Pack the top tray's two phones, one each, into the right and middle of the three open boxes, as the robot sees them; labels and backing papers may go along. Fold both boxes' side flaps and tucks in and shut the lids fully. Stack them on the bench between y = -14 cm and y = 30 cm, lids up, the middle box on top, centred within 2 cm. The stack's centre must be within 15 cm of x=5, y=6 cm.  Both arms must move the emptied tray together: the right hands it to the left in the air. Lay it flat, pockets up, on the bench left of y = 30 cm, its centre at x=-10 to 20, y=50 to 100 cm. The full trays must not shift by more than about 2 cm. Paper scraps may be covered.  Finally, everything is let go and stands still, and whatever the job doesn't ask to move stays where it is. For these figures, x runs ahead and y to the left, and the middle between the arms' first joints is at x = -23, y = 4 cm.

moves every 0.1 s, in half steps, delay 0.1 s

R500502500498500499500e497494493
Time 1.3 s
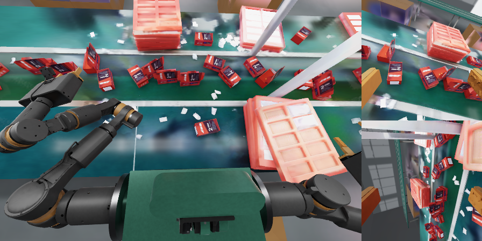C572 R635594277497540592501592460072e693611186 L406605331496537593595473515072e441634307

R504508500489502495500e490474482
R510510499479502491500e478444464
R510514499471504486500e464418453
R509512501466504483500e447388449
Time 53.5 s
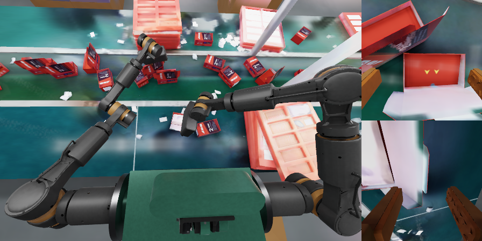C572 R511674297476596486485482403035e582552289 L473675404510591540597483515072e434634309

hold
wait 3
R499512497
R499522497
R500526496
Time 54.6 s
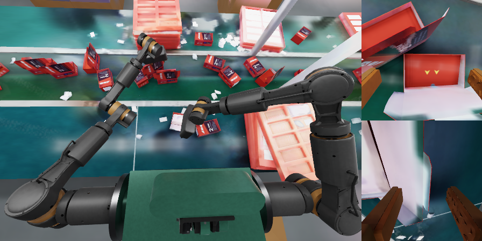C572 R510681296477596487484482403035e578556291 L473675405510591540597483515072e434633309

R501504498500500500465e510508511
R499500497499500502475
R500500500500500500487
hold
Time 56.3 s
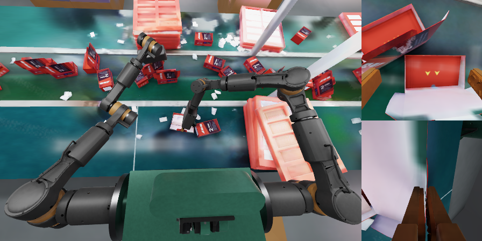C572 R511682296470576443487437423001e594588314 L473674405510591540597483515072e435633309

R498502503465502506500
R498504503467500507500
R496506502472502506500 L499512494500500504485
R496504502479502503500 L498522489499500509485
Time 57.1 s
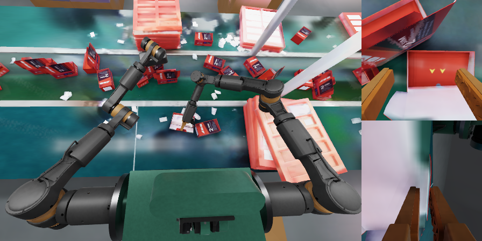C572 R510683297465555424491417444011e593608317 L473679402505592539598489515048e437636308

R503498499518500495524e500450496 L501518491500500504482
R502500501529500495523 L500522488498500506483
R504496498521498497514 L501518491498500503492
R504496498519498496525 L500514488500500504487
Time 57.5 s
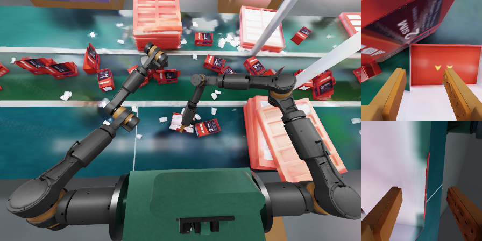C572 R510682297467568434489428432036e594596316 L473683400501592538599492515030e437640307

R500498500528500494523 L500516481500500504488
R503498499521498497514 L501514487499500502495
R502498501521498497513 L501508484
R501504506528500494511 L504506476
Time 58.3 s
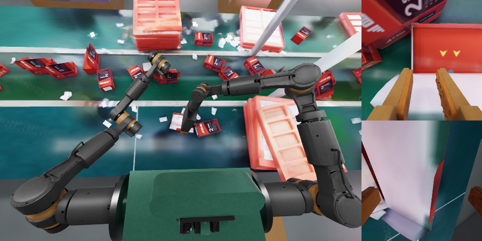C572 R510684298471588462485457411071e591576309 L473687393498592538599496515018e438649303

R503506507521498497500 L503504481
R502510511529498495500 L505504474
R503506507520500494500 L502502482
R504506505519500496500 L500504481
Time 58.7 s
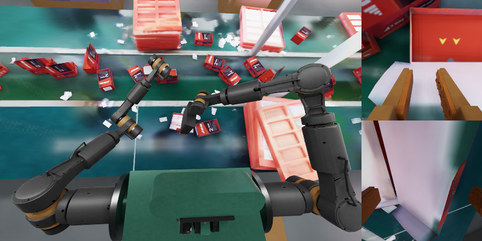C572 R511686300474594479484474405071e584566301 L475688388498592538599496515018e439653301

R503510509525498495500 L502502475
R504506505518498495500 L503504481
R505500510509500497500 L497504505
R504498519508500498500 L490502522
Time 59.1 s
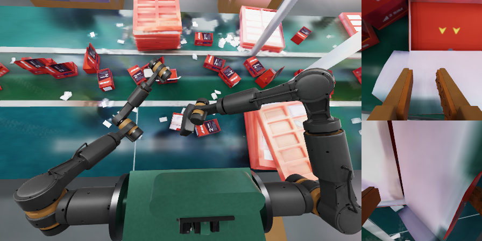C572 R511687302477597492483488402071e577560294 L475688384498592538599496515018e439656299

R502496516506498499500 L492498519
R504494517 L492498519
R504492524 L489502524
R502494518 L490500520
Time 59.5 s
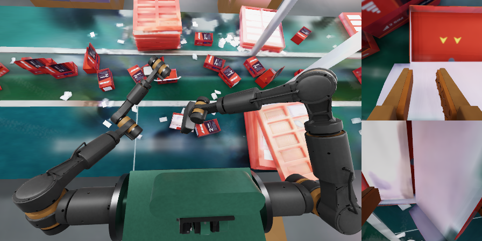C572 R512686306478598495483491402071e577559293 L474689389498592538599496514018e438654301

R502494518 L490506515500500500504
R504492527 L490514515
R503494521 L491512511
R502498518 L490516508
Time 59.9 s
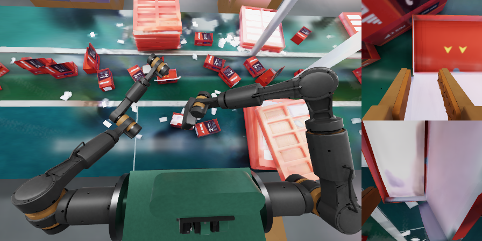C572 R513685310478598495483491402071e580560295 L472691392498592538599496514022e437652302

R504502524 L490522508
R503502521 L492518505
R502504518 L492518505
R502508523 L493522507
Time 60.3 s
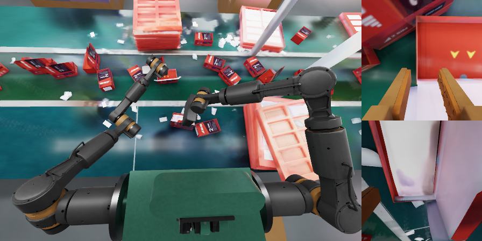C572 R514685315478598495483491402071e581562297 L471694394498592539599496514022e436652302

R502508518 L494518506
R504508517 L494518506
R505512522 L496522509
R502510518 L497518508
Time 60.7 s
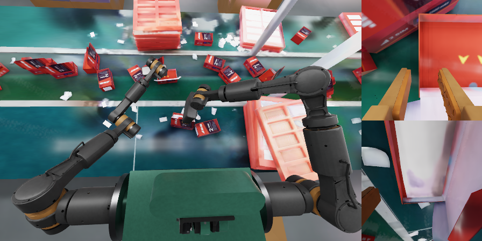C572 R514687319478597495483491402071e582565300 L470699396498592539599496514022e436653302

R504510517 L498518506
R504514519 L497524508
R502512516 L497518508
R502514516 L499506502500500500479
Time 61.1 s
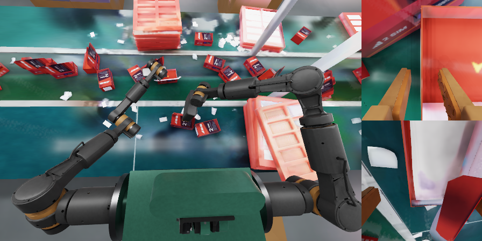C572 R515689323478597495483491402071e583568302 L469704397498592538599496514022e436652302

R504516519 L500500500500500500479
R503512514 L500500500500500500488
R503514514
R504518519
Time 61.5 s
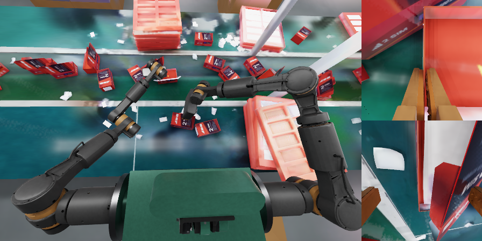C572 R515692326478597495483491402071e583572304 L469704398498592538599496514002e436652302

R503514514
R502514511
R502518516
R501516513
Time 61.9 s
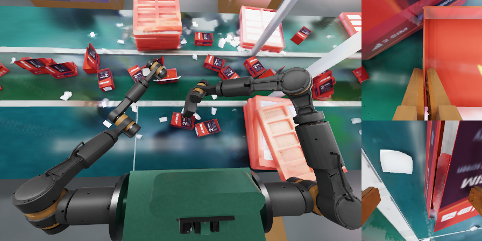C572 R516695330478597495483491402071e583575306 L469704398498592538599496514002e436652302

R501498506 L503490495
R502480501 L508480491
R500482500 L509484494
R499482502 L505482496
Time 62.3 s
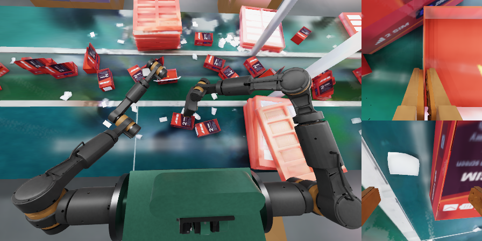C572 R516695331478597495483491402071e584576306 L469702396498593538599497515002e436653302

R500478500 L506476494
R499482502 L504480498
R500482500 L504480498
R500476500 L505476496
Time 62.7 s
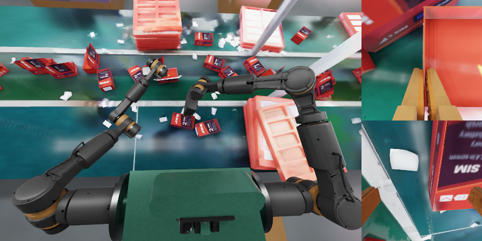C572 R516691331478597495483491402071e585573306 L470698395498593538599497515002e436652302

R499482502 L504480498
R499494502 L502492501
hold
hold
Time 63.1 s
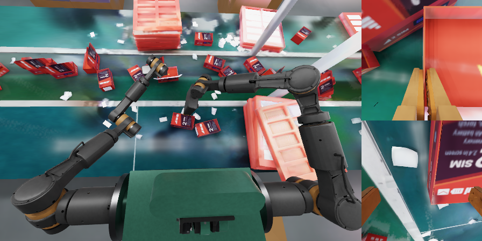C572 R516688331478597495483491402071e585572305 L470695395497592538599497515002e437651302

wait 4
R504498498502500501500e504494498
R509496494505498503500e507482493
R517494492509498504500e510468485
R529490485511496505500e512456477
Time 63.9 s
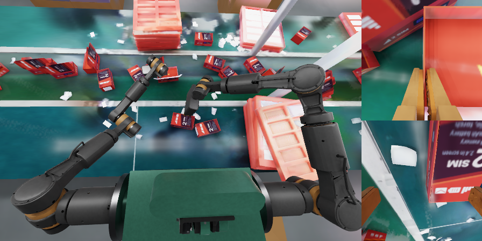C572 R517687330476597497485494401071e587568303 L470695395497592538599497515002e437651302

R537486476515496507500e516444468
R546482470515498507500e521438461
R555480459513498509500e522436455
R563476455512500510500e524434449
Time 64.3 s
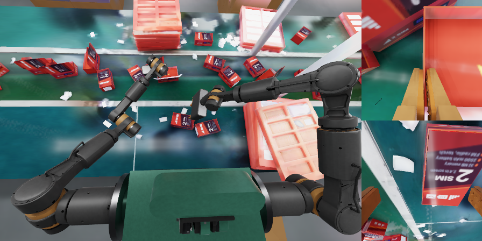C572 R525684325470595507487503401071e590557296 L470695395497592538599497515002e437651302

R565472447510502511500e523438446
R563468448508506513500e523440443
R558466447508508513500e523448443
R549466451507508512500e518456447
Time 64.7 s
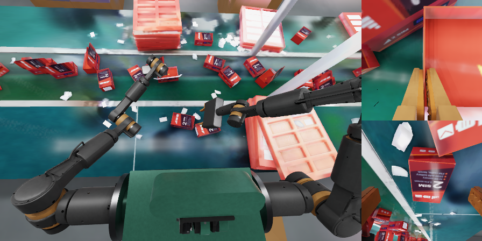C572 R538678313461591515484510402071e595544285 L470695395497592538599497515002e437651302

R539472454504508512500e515464455
R530478465503506509500e513476465
R518486480502504504500e509486479
R506494494e503494492
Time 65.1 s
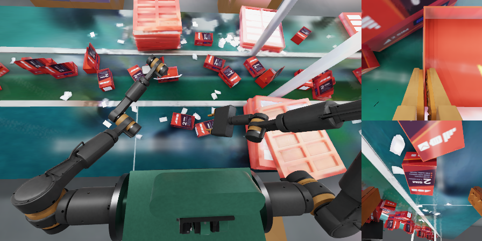C572 R546672305455587521478511403071e598537276 L470695395497592538599497515002e437651302

hold
hold
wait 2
L509498487e506510494
L531490456502498501499e520530480
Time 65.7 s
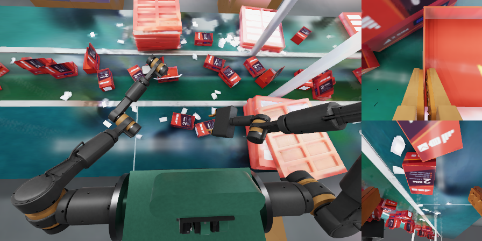C572 R546672305455587521478512403071e599537275 L471695395497592538599497515002e437652301

L554480423505494503499e537548462
L562474397504490500499e548558448
L555470390505488496499e549558443
L539472404504486493499e539548447
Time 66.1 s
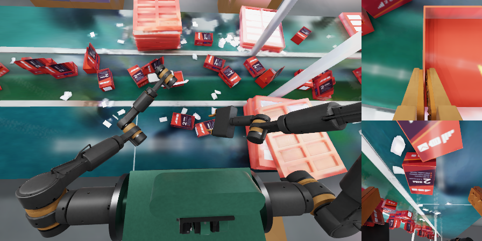C572 R546672305455587521478512403071e599537275 L481689377494591541598497522002e444661294

L522482436503490492499e526528464
L507496474e509512487
L502502494
hold
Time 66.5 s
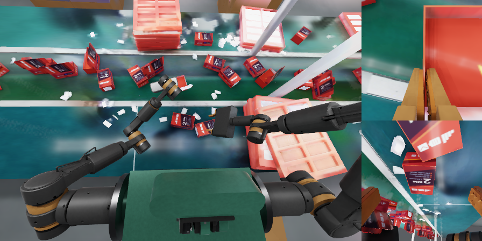C572 R546672305455587521478512403071e599537275 L485686366495591542596493527002e449667287

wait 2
L508500481499506502499e503504495
L526498434498520506499e508524477
L546498377496536509499e514542452
L555498338495548508499e520552437
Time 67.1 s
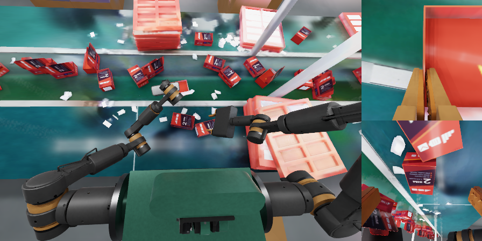C572 R546672305455587521478512403071e599537275 L488685355496591542599497517002e450671283

L548498326495550504499e520552429
L534498345494542501499e518542435
L519498400494528498499e513524458
L507502464496510500499e505508484
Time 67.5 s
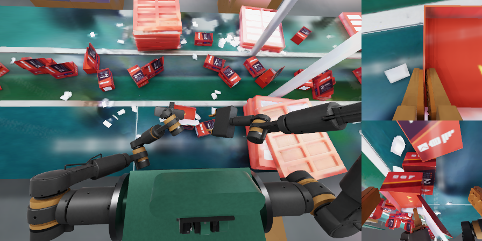C572 R546672305455587521478512403071e599537275 L497684322506592538599500483002e454680271

L500502496
L500500500
hold
hold
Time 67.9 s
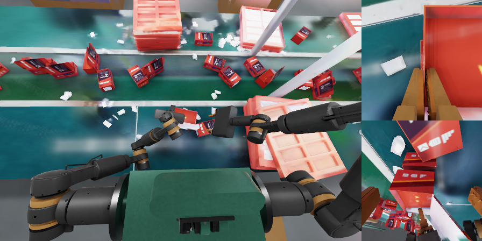C572 R546672305455587521478512403071e598537275 L498684319507593537598500481002e454681269

R496506495500500500478 L497510498
R491512492500502500478 L495520497
R490514489500502500465 L497520498
R492514487500500500475 L498518499e505514474
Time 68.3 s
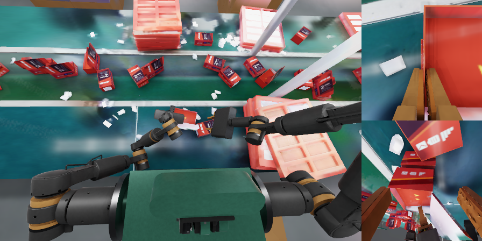C572 R545673304455586522477512404048e595537275 L497686319508593537598499481002e454682268

R492514487498500499465 L498512499e511510472
R490514489498502499475 L500508496
R489512491500502500477 L500504500500500500515
R490514489500500500487 L500502500500500500515
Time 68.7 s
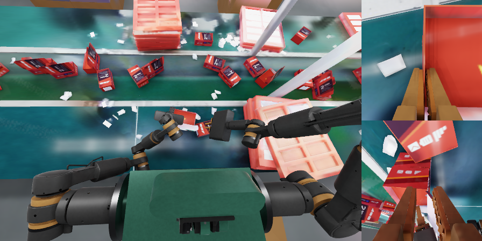C572 R543676301455587522476512404007e589539275 L497689319507593537598500481005e455684265

R492514487 L500490500500500500509e521496485
R492512490 L500478500e530490486
R494508494 L502480497
R494508491 L497482498494500494500
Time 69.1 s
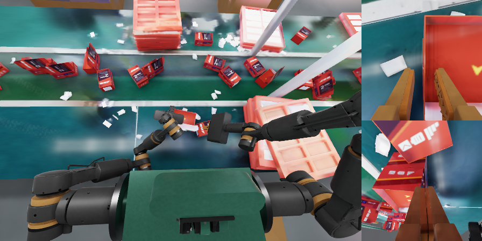C572 R541678299455587522476511404000e584541275 L497686319507593537598500481016e458683263

R492512490 L492480497489502491500
R490514489 L486482496483504486495
R490514489 L478488493476504482495e525482497
R494508494 L485494497486502489500e520488494
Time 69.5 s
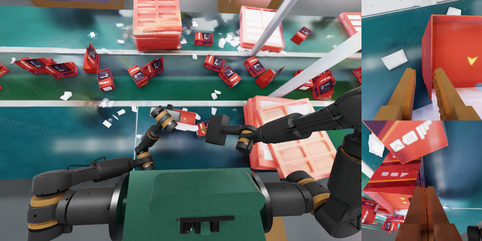C572 R539681297455587522475511404000e579542275 L494683318515595526597490480013e461680264

R493508493 L489492498484502487500
R487510491 L481492492476504482500
R490508493e473506487 L488492497485502486500
R486504500e477504485 L487492499486502489494
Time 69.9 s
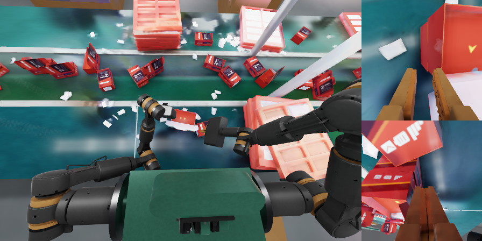C572 R537683295455587521475511404000e575544274 L490682317526596513595477480013e465676265

R478502505 L480490494478504483494
R481500504 L485492497483502486500
R492492509 L489494495488502490496
R498486518 L488496490488502490500
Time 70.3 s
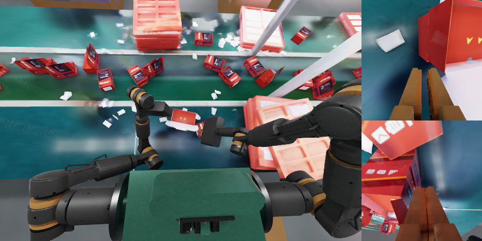C572 R534683296455587521475511404000e572545272 L487680316536593500592465482002e466673267

R500486519 L490496493489502491500
R498486518 L494502487495502497500
R494484520 L495506478e491516492
R494486517 L499506480498500499500e488516492
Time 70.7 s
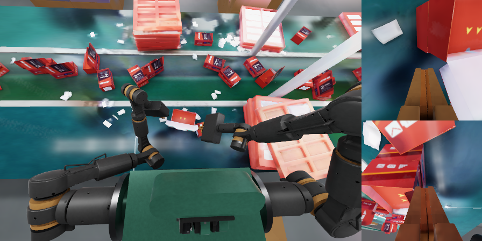C572 R534680300456587521475511404000e576543273 L485680313540591494590459483000e467672267

R487488516 L498508482
R482490517 L497508475
R484492514 L499506480
R496486507 L505506482
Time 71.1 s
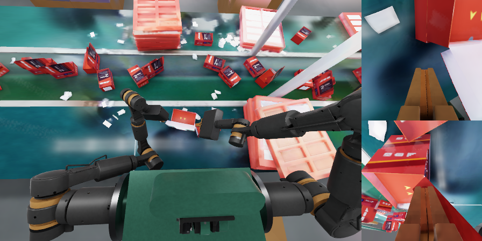C572 R531678304456587522475511404000e579541274 L485681309541591493589458483000e466675265

R504478505 L508508477
R504484505 L506506483
R504484505 L514500493
R505478503 L523496498
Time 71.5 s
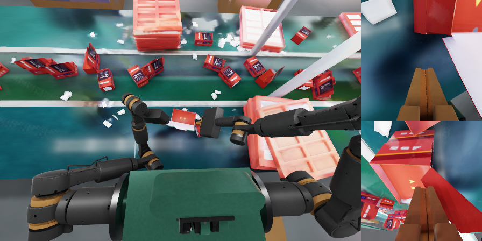C572 R531674305455587522475511404000e583539273 L486682305541591493590459483000e466676262

R502484504 L517498499e495504504
R501488503 L509492508e490500515
R502484501 L504486519
R500486500 L504488517
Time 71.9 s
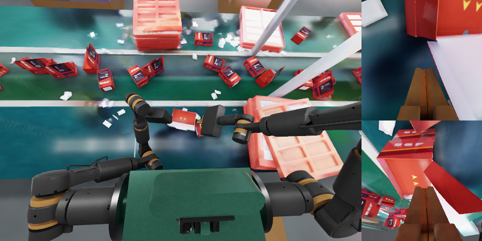C572 R532671305455587522475511404000e587537272 L489681306541591493590459483000e467676263

R500488500 L507488514
R503486499 L514484516
R502488501 L511488512
R500488500500500500540 L516492508
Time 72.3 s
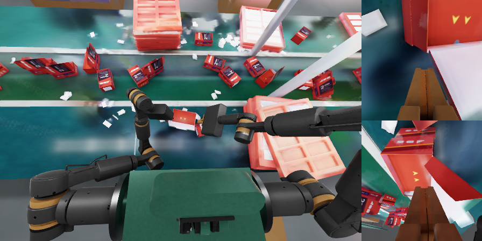C572 R532668305455587522475511404000e590535271 L491678309540591493590459483000e467673266

R500484500500500500540 L523492505e496496509
R500486500500500500540 L517492504e493500510
R502486501500500500540 L503486507
R502482501502500501529 L496478507
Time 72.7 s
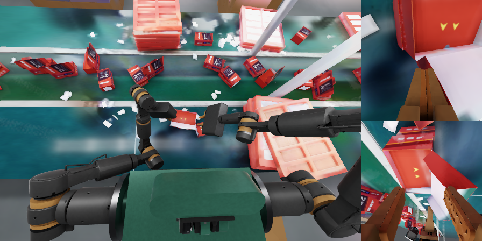C572 R533665305456587522475511404036e593534269 L495676311541591493589459483000e468671268

R500480500502500501517 L495474508
R501480498500500500506 L495474508
R502480501 L491478511503500495514
R502480501 L484482514505500489512e480502520
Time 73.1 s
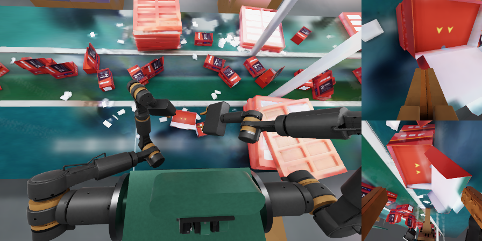C572 R533661305455587522475512404060e596532267 L493671312541591494589458483003e468668271

R500488500 L489488510503502492507e477506516
R500488500 L486490510503500495511
R502484501 L484486514505500492511
R500488500 L489490510504502493500
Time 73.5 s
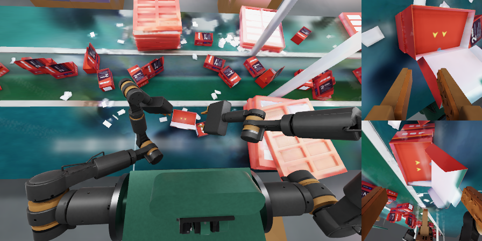C572 R533658305456587522475511404060e600531266 L491668315547588496586453481022e465668274

R500488500 L489488510503502492512
R502484501 L485484512504500491512
R500488500 L489490510503500495505e482504512
R500488500 L489490510504502493513e480506513
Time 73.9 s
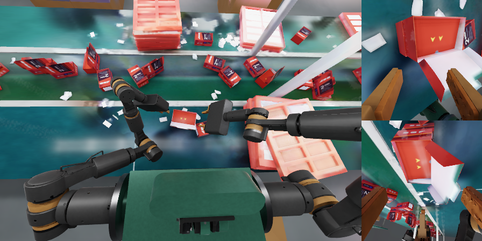C572 R534655304455587522475511404060e603530265 L488665317553585498583448479036e464667276

R502484501 L482486512507500490512
R502486501 L487490508504500493500
R500486500 L489490510502500494512
R500484500 L485486512504500491512
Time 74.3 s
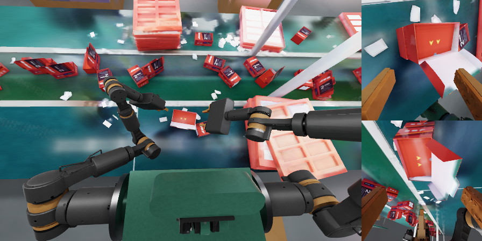C572 R534653304456587522475511404060e606529264 L486663319557582500580444477052e461668278

R500488500 L489488510504502493500
R500488500 L489488510504502493512e480504513
R502484501 L484486514504500491512e473504516
R502488501 L486492510503500495500
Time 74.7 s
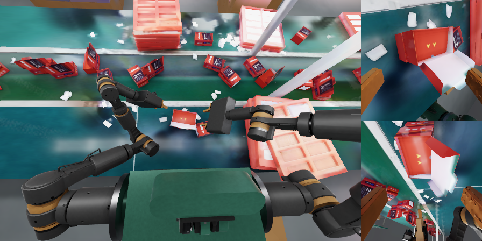C572 R534650304456587522475511404060e608529263 L483660321562578502576440475070e458667280

R500496500 L496496502
hold
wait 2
R506498502e511500502
R524490506499496497500e536504507
